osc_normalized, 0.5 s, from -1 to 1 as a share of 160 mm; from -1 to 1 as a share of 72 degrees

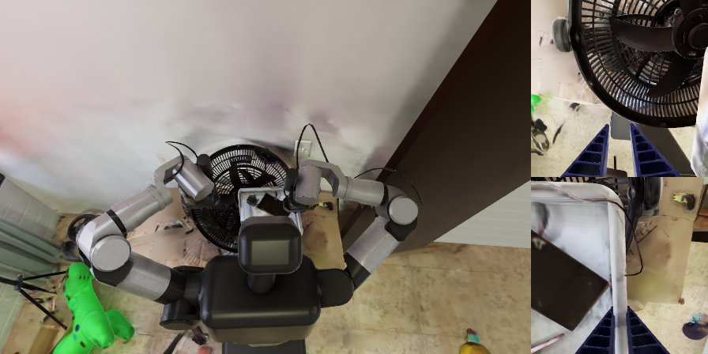R 292 -149 375, 17 1 -99, 7 -100 0, 12. L 294 188 430, 18 2 -98, 10 -99 -1, 24. Camera -152 6 1390, 51 -3 -86, -4 -100 2

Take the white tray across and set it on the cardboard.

[-0.389, -0.788, -0.003, -0.001, -0.002, -0.039, 1.00, -0.024, 0.193, 0.000, -0.001, 0.001, 0.002, 0.54]
